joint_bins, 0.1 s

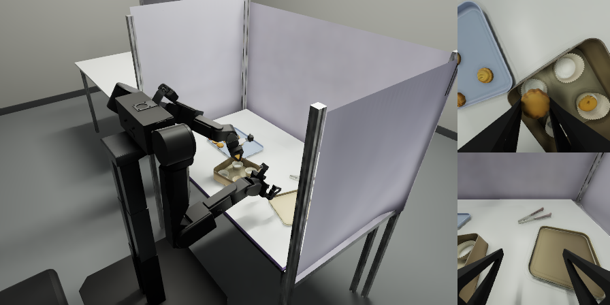R joints 4 5 -1 -105 -5 -1 31, 446 -225 106, 94 0 -35, 0 -100 0, 99. L joints 55 -20 -84 89 58 49 -69, 473 60 78, 29 -2 -96, -35 -93 -9, 41. Camera -396 -1059 1075, 49 67 -56, 81 -59 0

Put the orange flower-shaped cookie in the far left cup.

128 128 128 128 128 128 128 253 127 128 128 127 128 127 129 99
